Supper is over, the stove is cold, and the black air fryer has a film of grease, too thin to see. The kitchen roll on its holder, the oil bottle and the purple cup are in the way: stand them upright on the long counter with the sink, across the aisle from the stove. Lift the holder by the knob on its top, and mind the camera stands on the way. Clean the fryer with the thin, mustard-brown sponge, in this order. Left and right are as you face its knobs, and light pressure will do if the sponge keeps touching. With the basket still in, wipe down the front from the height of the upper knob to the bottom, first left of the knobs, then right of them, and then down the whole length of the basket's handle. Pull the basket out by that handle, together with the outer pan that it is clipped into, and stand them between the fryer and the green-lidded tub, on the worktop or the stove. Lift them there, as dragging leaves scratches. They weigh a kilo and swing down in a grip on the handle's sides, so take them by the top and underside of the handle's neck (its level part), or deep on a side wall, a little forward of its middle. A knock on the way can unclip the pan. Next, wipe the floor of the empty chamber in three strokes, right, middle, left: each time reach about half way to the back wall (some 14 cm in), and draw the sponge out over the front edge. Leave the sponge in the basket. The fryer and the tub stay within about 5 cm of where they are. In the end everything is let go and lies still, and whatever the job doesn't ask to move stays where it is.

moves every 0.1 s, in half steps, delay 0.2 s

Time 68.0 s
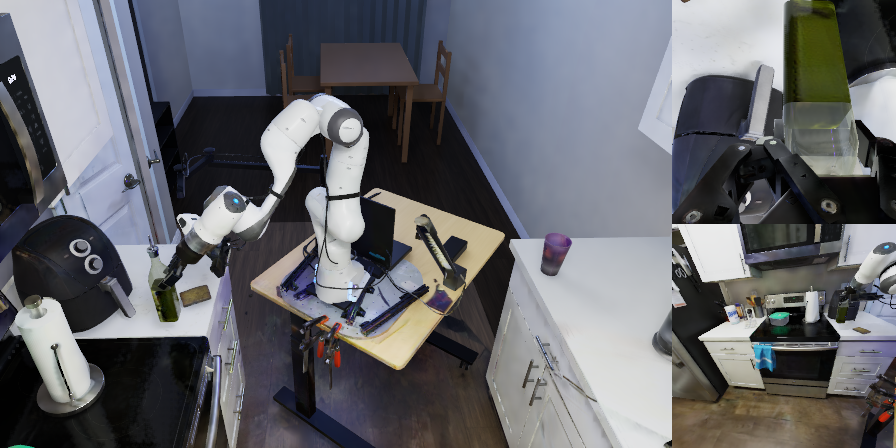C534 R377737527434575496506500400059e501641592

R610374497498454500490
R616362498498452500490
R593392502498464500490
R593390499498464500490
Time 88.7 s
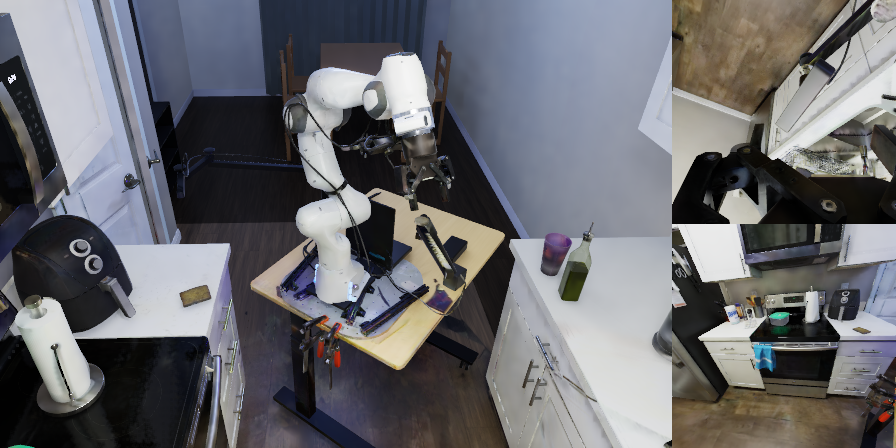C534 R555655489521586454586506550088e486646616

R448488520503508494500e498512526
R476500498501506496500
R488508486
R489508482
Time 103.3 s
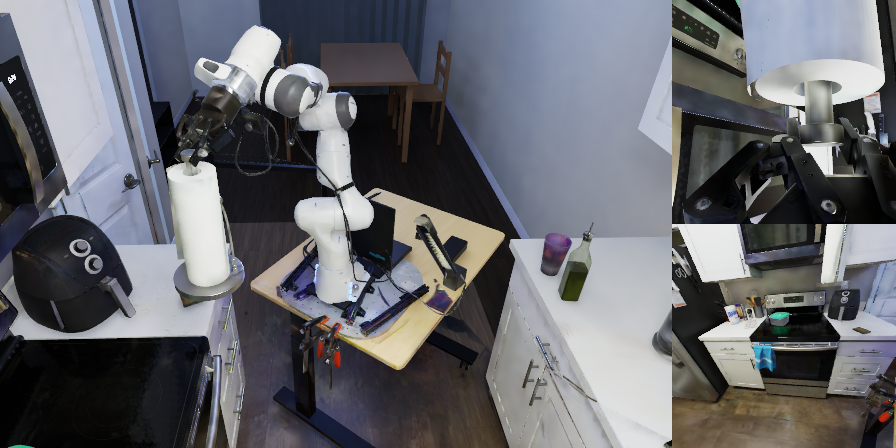C534 R423621484456557431584500446037e490648623

R595504517500478500490
R605502516500476500490
R589504514498480498490
R593502515498480498490
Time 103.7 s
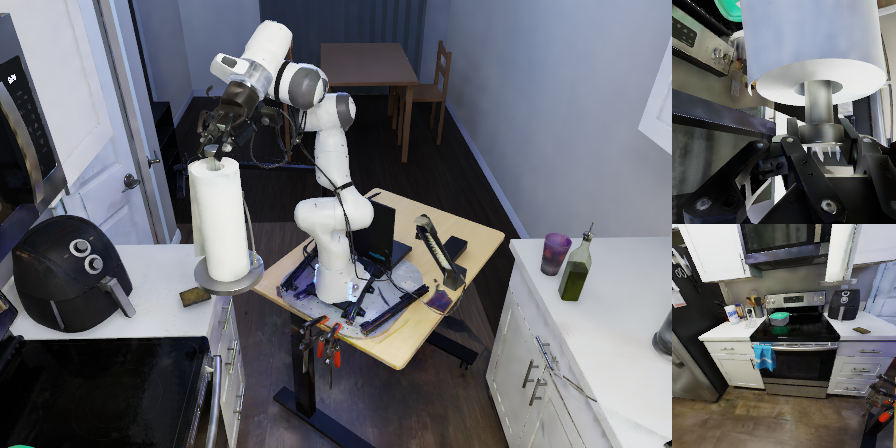C534 R435620486463558427589501455037e489651629

R595502515498478500490
R605502516500476500490
R589504514500480500490
R591502514500480500490
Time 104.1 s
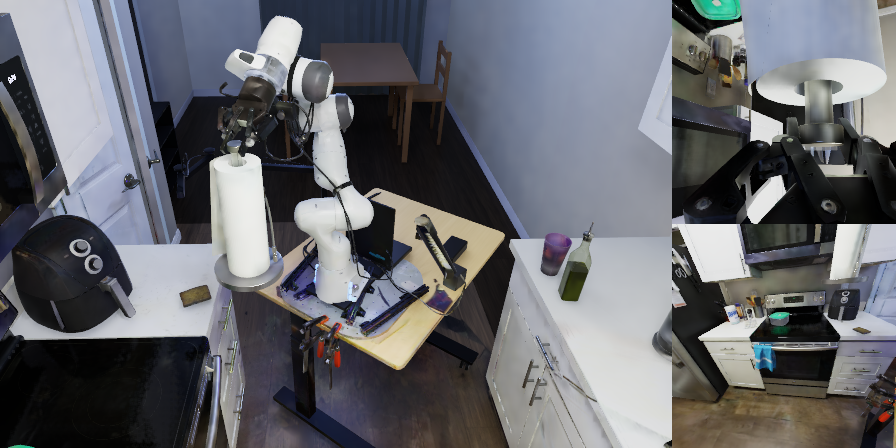C534 R445618488470557424593500463037e488653632

R593502515500480500490
R603500516500478500490
R587502512500482500490
R589502514500482500490
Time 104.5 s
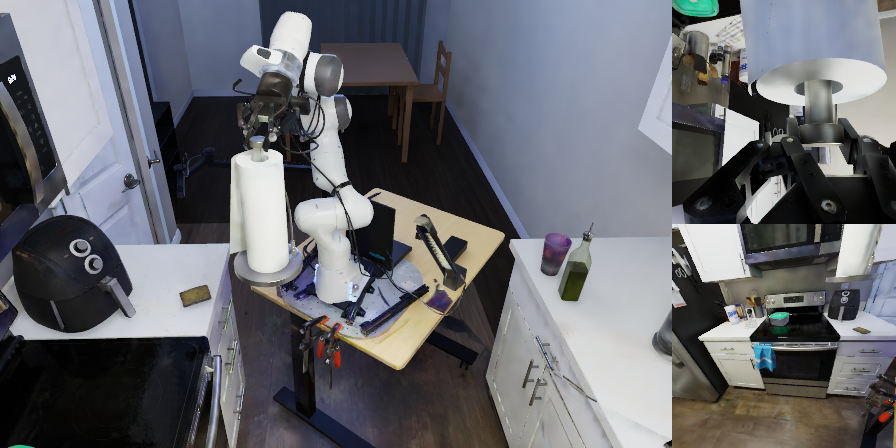C534 R458617490477557421596500473037e486655635

R593502513500480500490
R601502514500478500490
R585504511500482500490
R589504514500480498490
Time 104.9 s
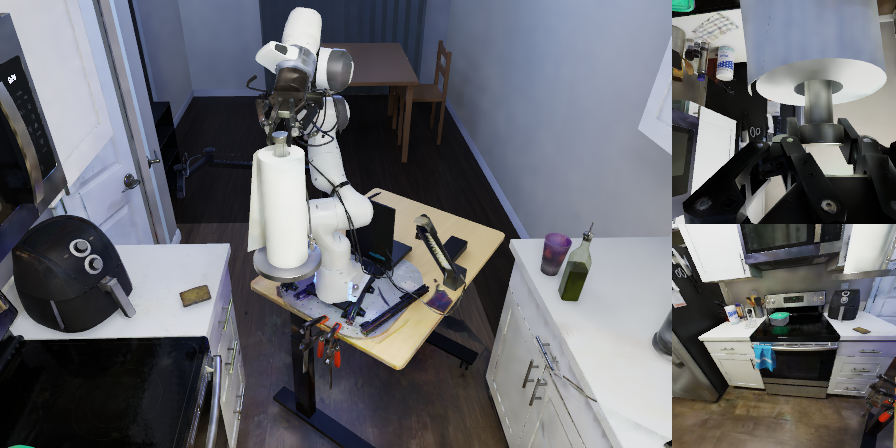C534 R471615493486557419599500483037e484657637

R591502514500480500490
R601502516500476500490
R585502513500482500490
R587502514500480500490
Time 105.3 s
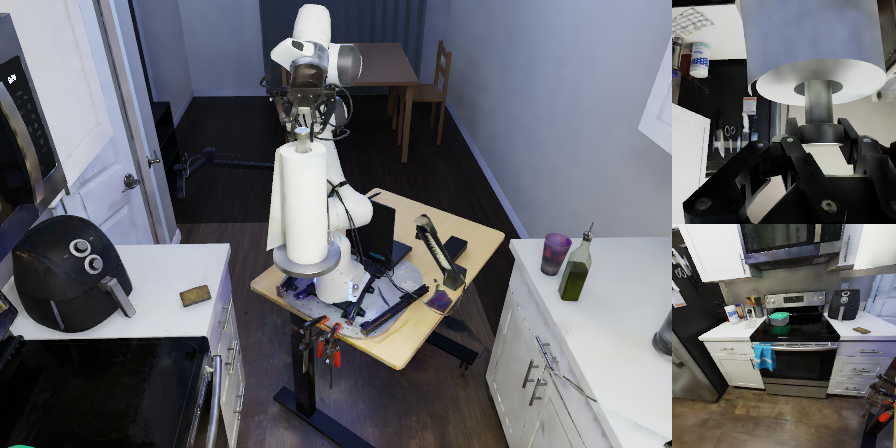C534 R484614495495557418600500494037e482658638

R589500516500478500490
R598498518500476500490
R583500515500480498490
R584498517500478498490
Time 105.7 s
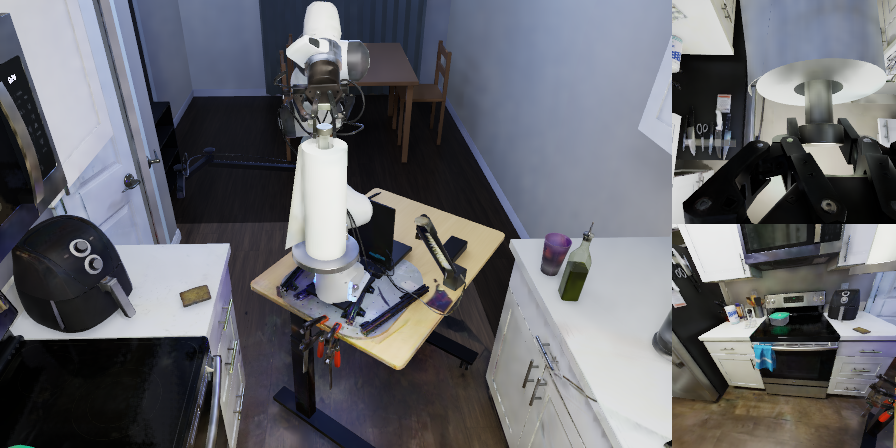C534 R496613498504557418600500505037e480659638

R588498518500476500490
R598496521500474500490
R582496517500480500490
R584494519500478500490
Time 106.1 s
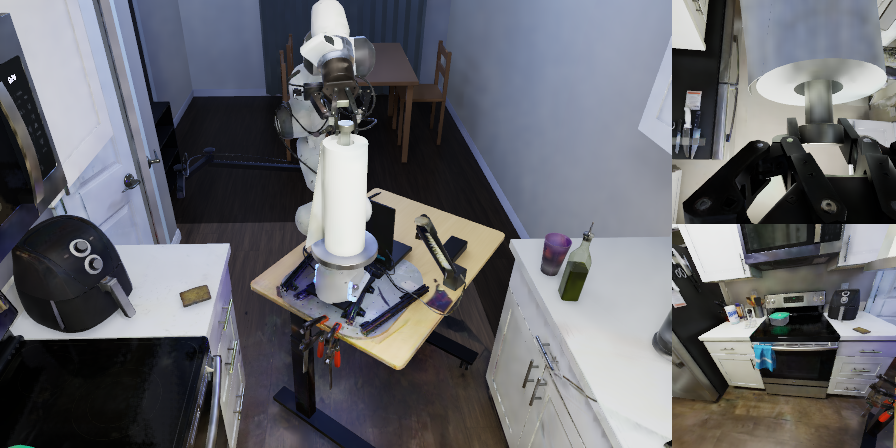C534 R506612500512557419599500515037e477659638

R586494520500476500490
R596494523502472500490
R580494517502476498490
R584494517502476498490
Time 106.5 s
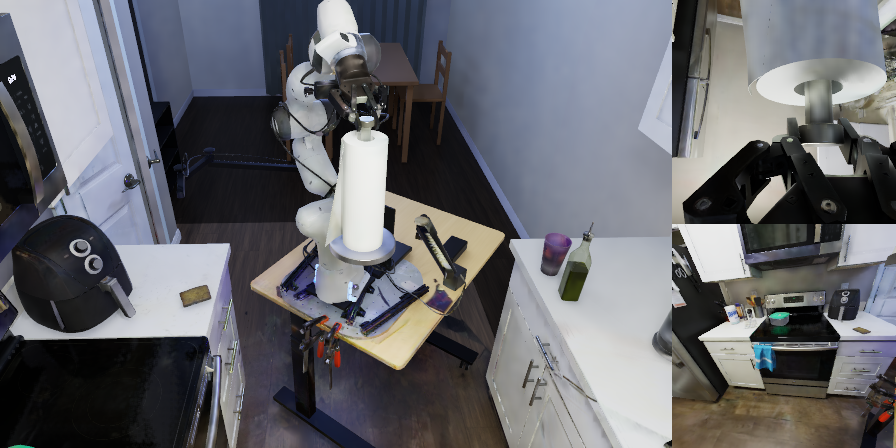C534 R520611504524557421596501529037e474660636

R588494518502474500490
R598492520502472500490
R585494513502476500490
R587494514502476500490
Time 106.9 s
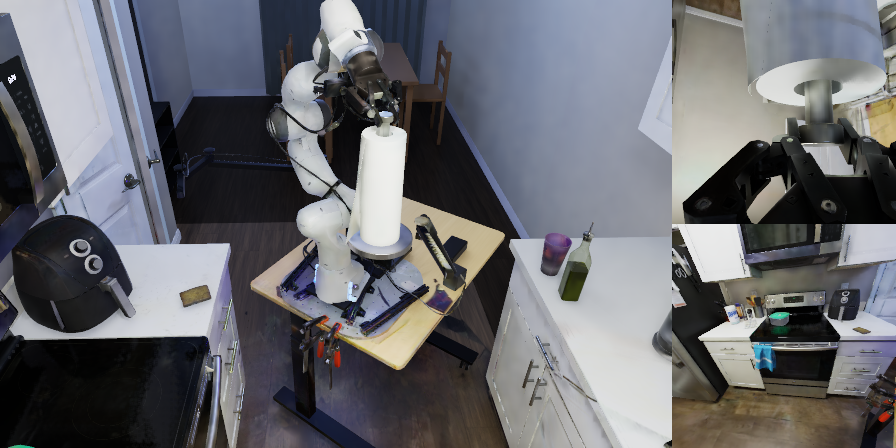C534 R531610509535557425591500542037e471659634

R591496514502476500490
R601494516500474500490
R585496511500480498490
R589496512500480498490
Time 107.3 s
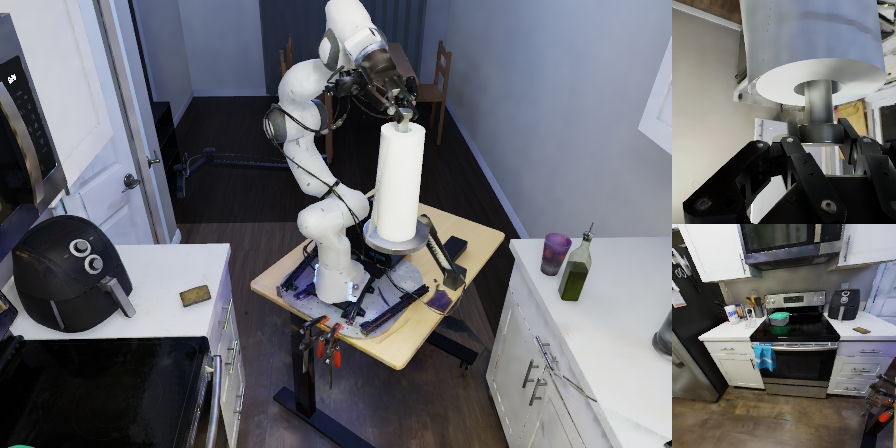C534 R542609513544557431584501554037e468658630

R593494511500478498490
R603492512498476498490
R588492506499482496490
R592494504499482496490
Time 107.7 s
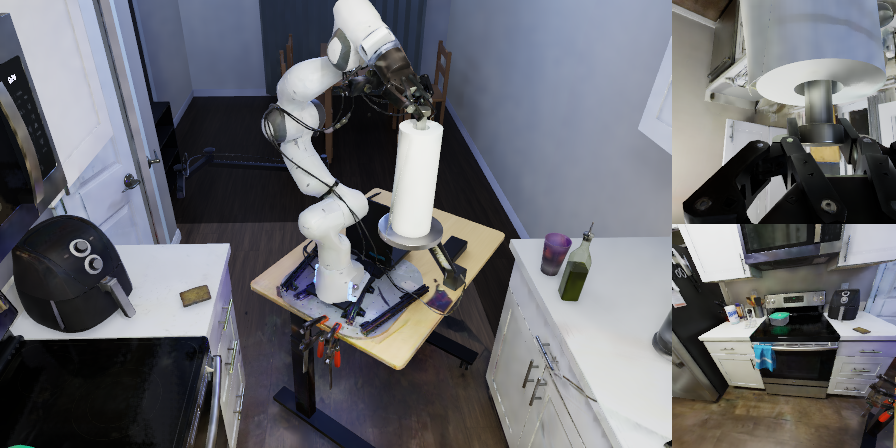C534 R554610518552558437577501564037e467657627

R596496505499482496490
R606496511499480496490
R590496506501484496490
R592498504501484496490
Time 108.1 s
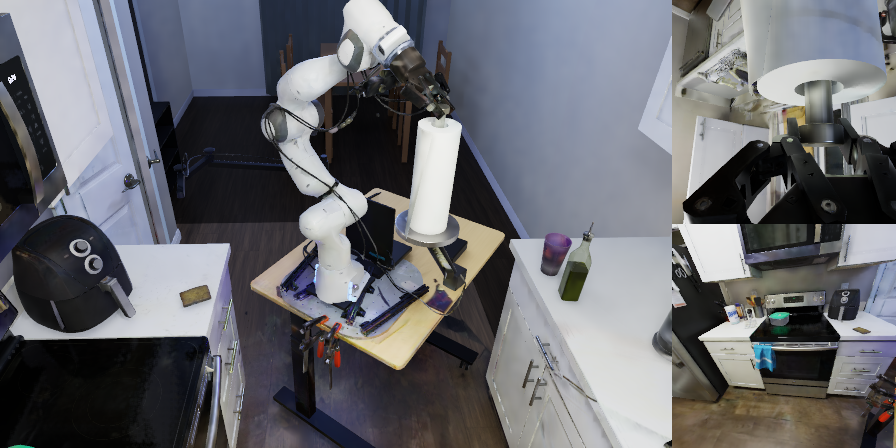C534 R566610521558558443569501572037e467655623

R594500505501484496490
R604500508499482496490
R588500504499486496490
R592502504501488496490
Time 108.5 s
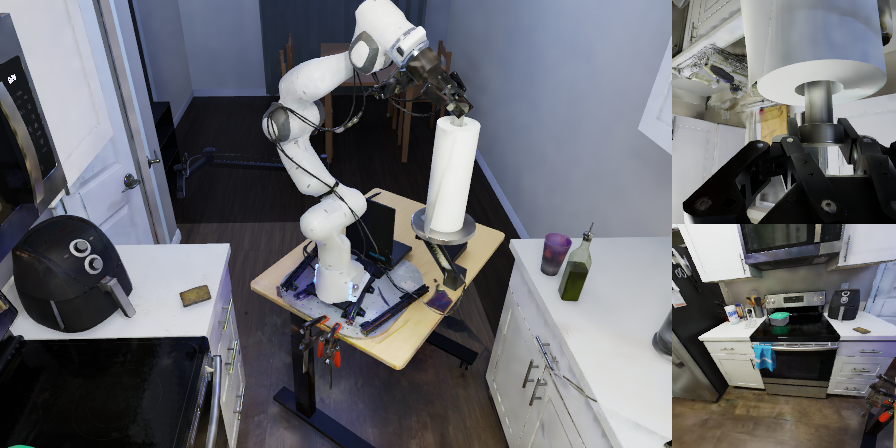C534 R576610524563559449563501578037e468653619

R594502505501488496490
R604504508501486496490
R589502502501488496490
R591506500501488496490
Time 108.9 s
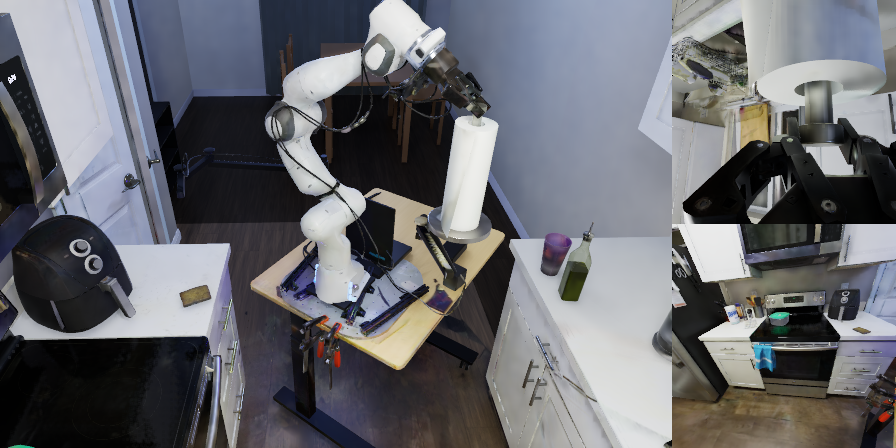C534 R587612527567559454556501583037e470650615

R593510499501488496490
R603514500501486494490
R587512498501490494490
R590516496501492494490
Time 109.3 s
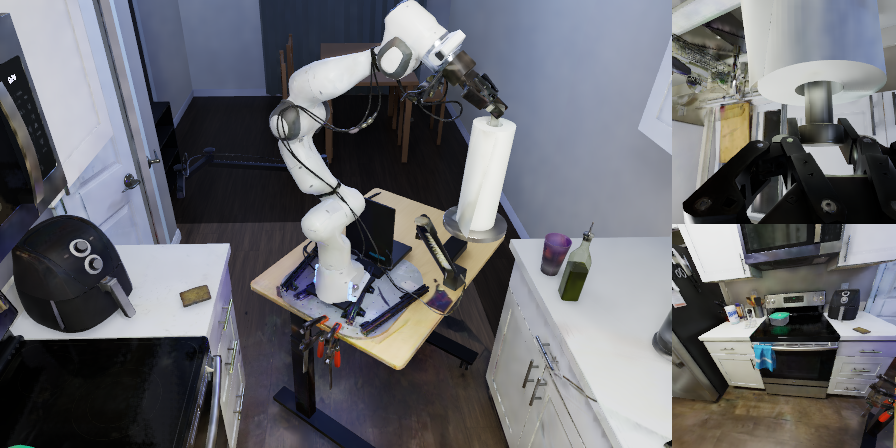C534 R601613531570559460548502587037e474647611

R592520494501492496490
R598524497501490496490
R584520493503492496490
R586526491503494494490
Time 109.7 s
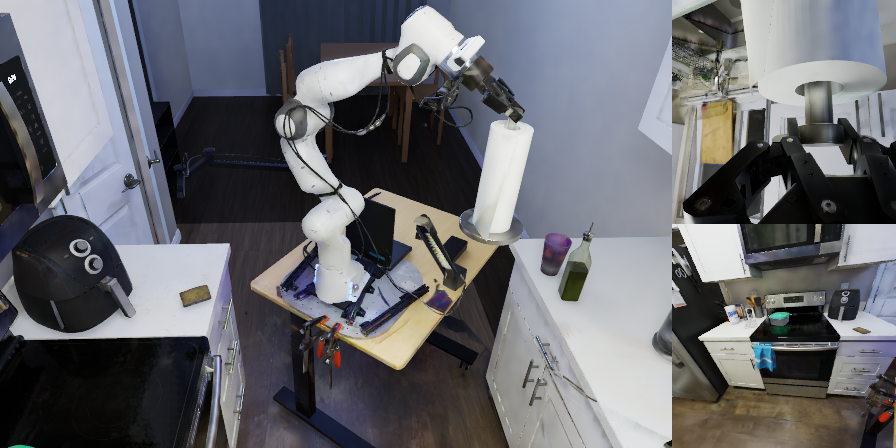C534 R613617533573559464543502590037e478645607

R587528487503494494490
R595534489501494494490
R579530488501496494490
R581534484503496494490
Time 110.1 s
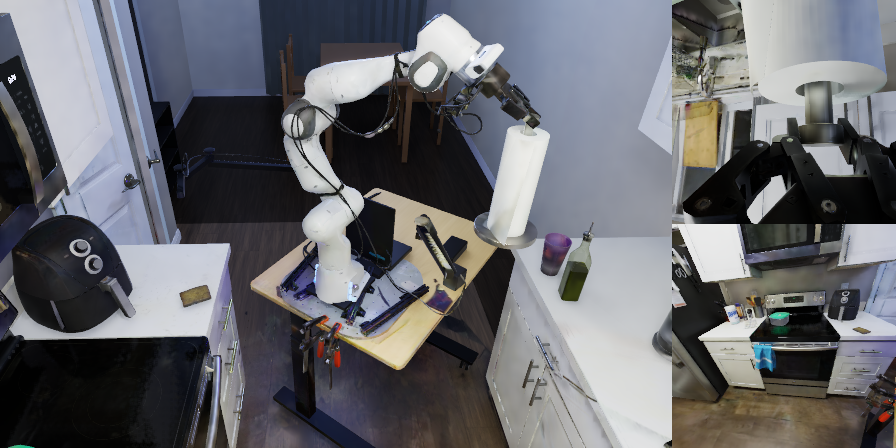C534 R624621534574559468538502592037e483643603

R582540483
R586544481503498494490
R574536481
R574542479
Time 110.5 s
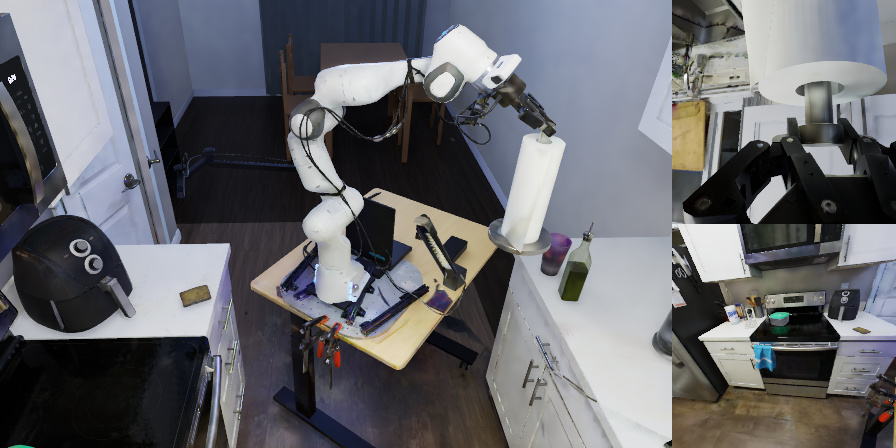C534 R635627535575559471535501594037e488642600

R574546477503500496490
R579552476
R567542476
R569544472501504494490
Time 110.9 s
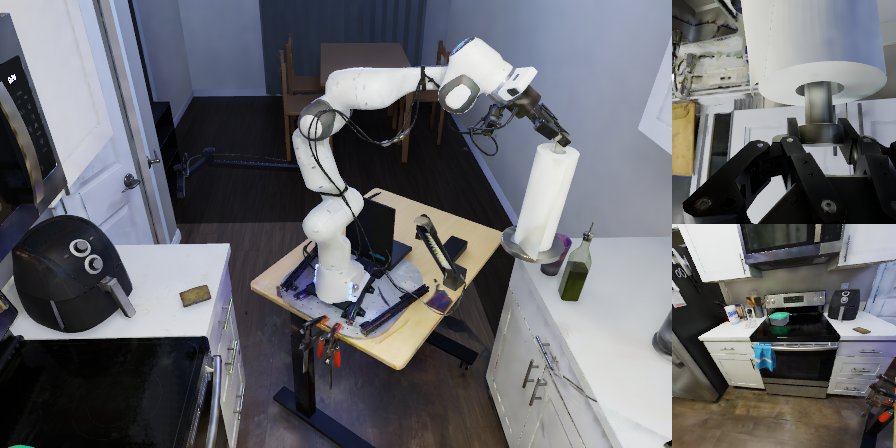C534 R645634535576559473533501594037e494641597

R571546471501504494490
R576552469501504496490
R564544470501506496490
R566544468501506496490
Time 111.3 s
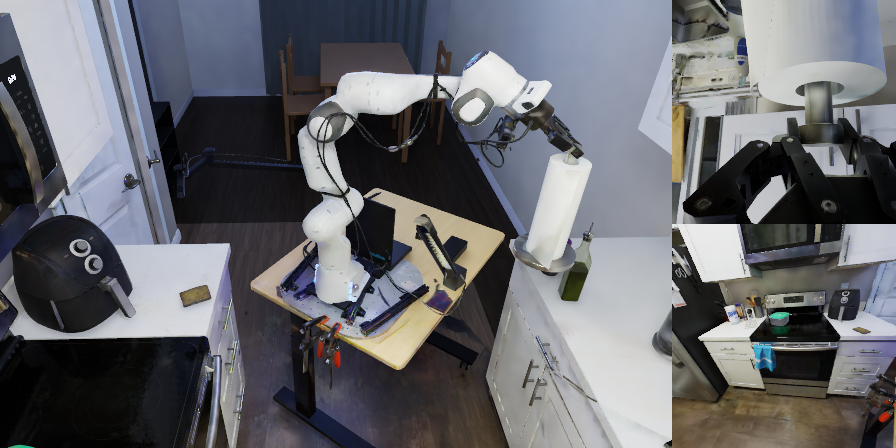C534 R654640534577559475531500595037e499640594

R570544468501508496490
R576550467501508496490
R564540470501508494490
R568544468503506494490
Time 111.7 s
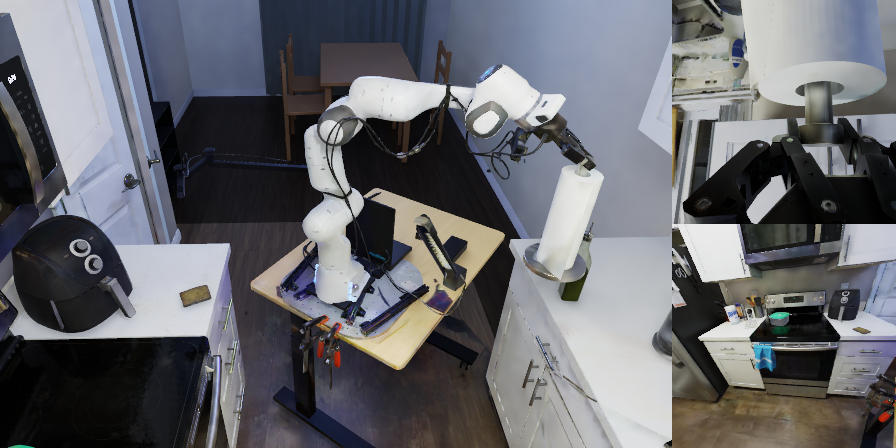C534 R664649533577559475530501596037e507641589

R570546466503506494490
R574550465503506494490
R564540468503506494490
R568542468503506494490
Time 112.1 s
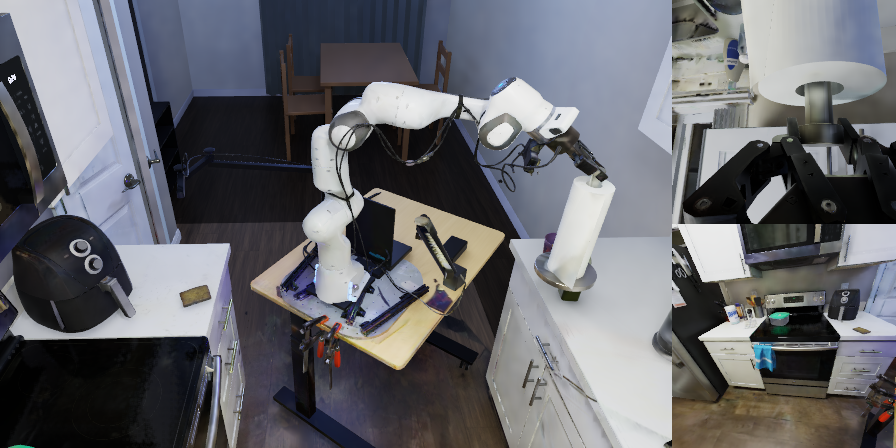C534 R674657532577559476529501596037e514642585

R570544468503506494490
R576548469503506494490
R565540472503506494490
R567544472503506494490
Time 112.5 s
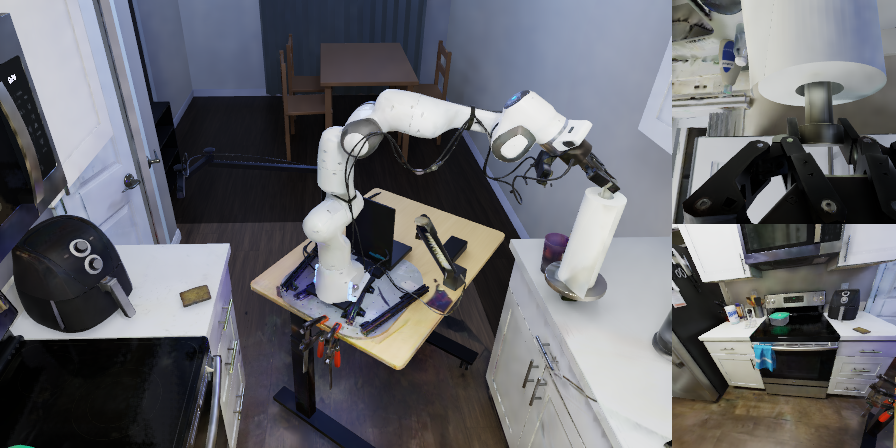C534 R683665531577559476528502596037e522644580

R567548470503506494490
R571554471503506494490
R557544471503506492490
R556550468503506492490
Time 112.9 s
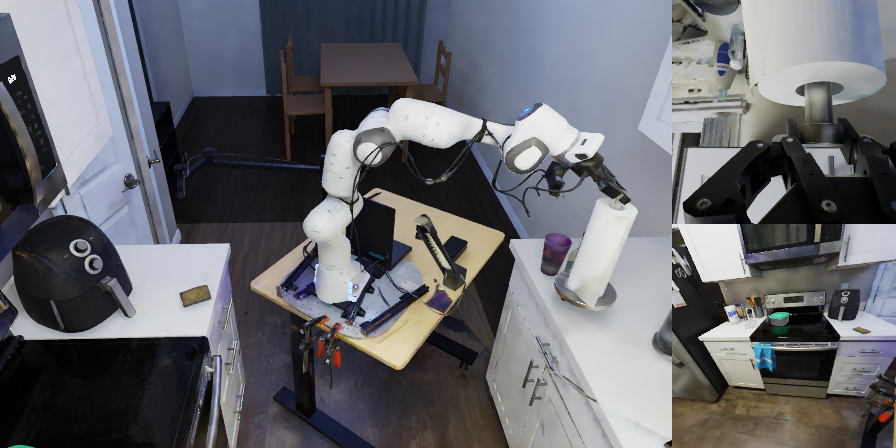C534 R691672530577559476528502596037e529647576

R554556466503506492490
R554564466501506494490
R550576465501506494490
R546582465501506494490
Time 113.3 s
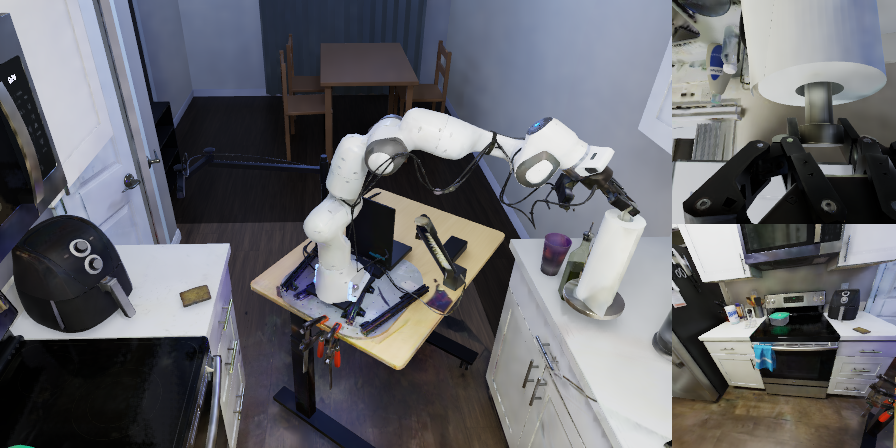C534 R700682529577559477527501596037e538653571

R538572467503508494490
R532568467503508494490
R527564468503508494490
R521554469503506492490
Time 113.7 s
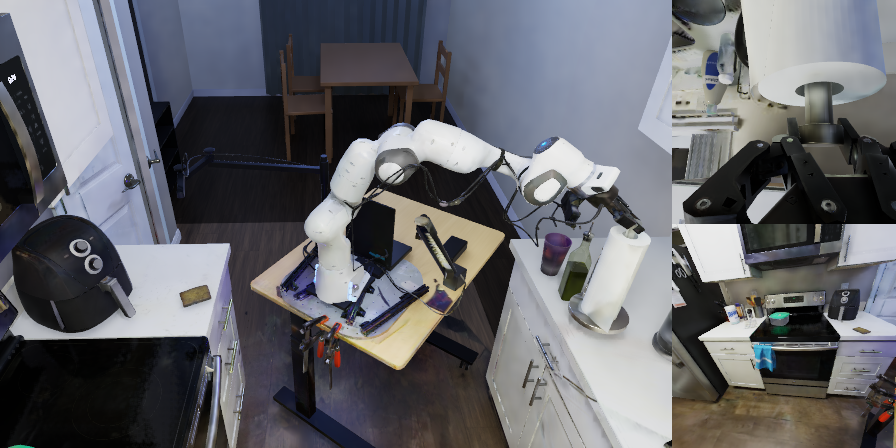C534 R707695528577559477527502596037e545658569

R517548470501506494490
R508540473501506494490
R504536474501508494490
R499530478503508494490
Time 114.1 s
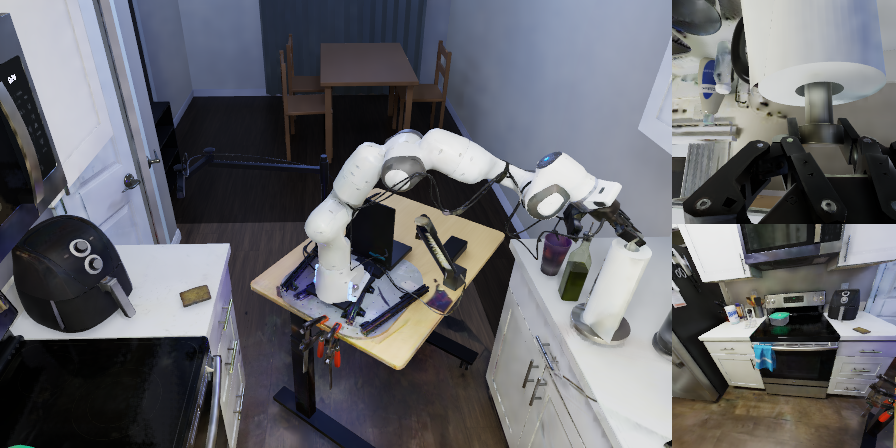C534 R710704527577559478527502596037e549662567

R495526479503508494490
R493522479503506494490
R491518478503506494490
R489512478503506494490
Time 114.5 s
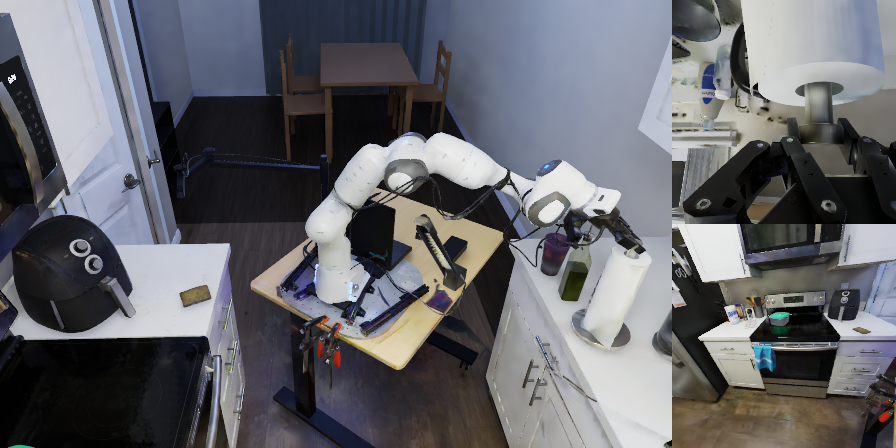C534 R711709526577559477527502596037e551663567

R487510478503506496490
R487510480503506496540
R487510480503506496540
R487510480503506496540
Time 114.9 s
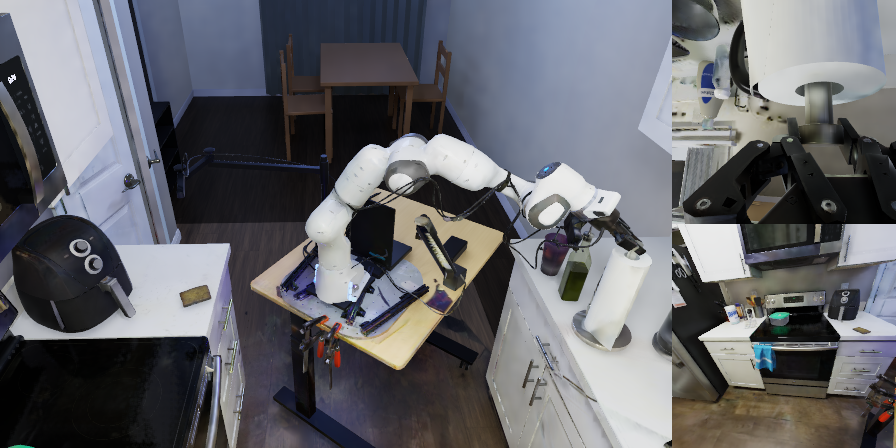C534 R712710526578558477527502596037e552664566

R483522481504508501540
R482530485506506503532
R483530489504504503522
R486524496504502503512
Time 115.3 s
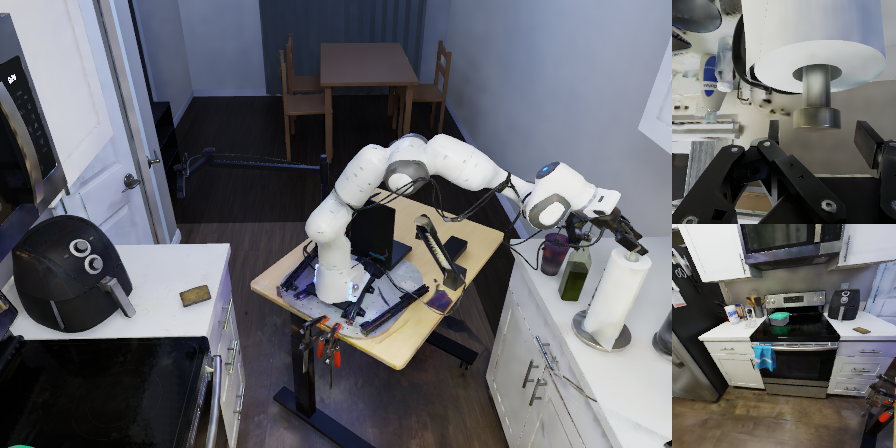C534 R712708525579556476529501596071e551664566

R490516498
R492506499
R494500499
R496496501
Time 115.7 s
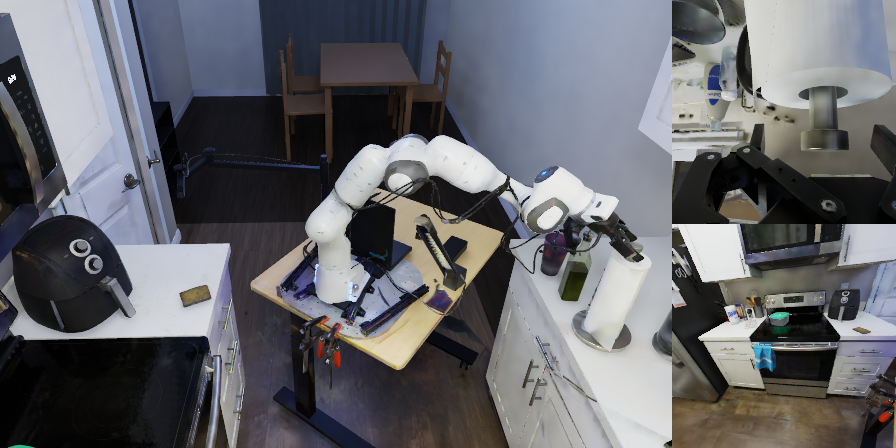C534 R711712524578557476530500595088e551664566

R497494504
R497496504
R497498504
hold
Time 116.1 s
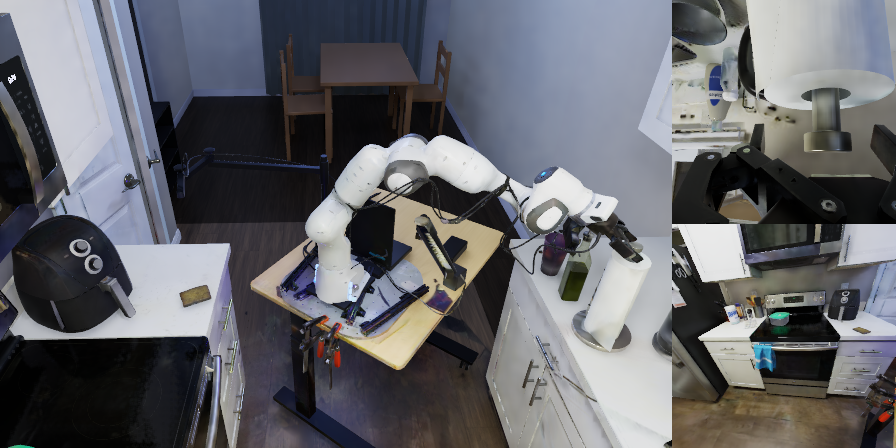C534 R710712523578557475530500595088e551664566

R485490506
R470480509
R451462515
R434450520
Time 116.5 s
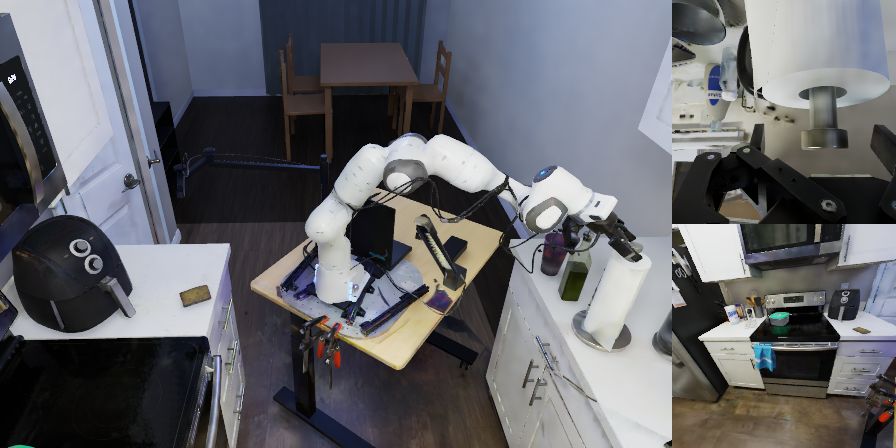C534 R710711524578557476530499595088e550663566

R428432521
R424418522
R430404519
R437396516
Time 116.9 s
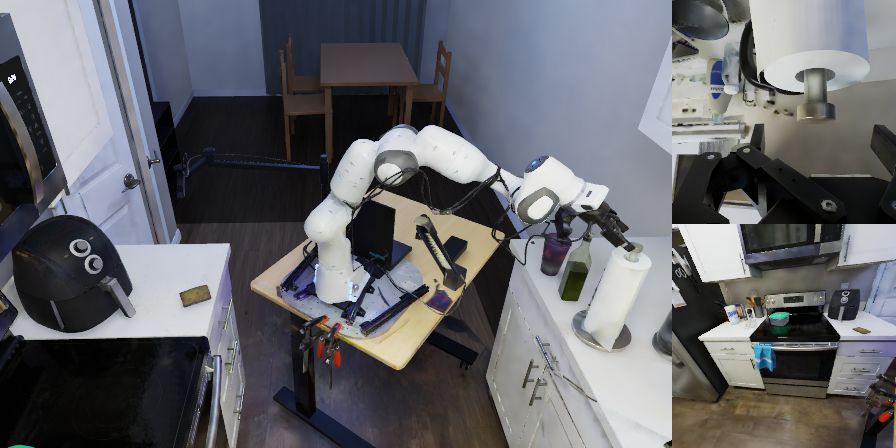C534 R703703526579556476530500595088e543657568

R454428511
R472460508
R488492502
R496510497
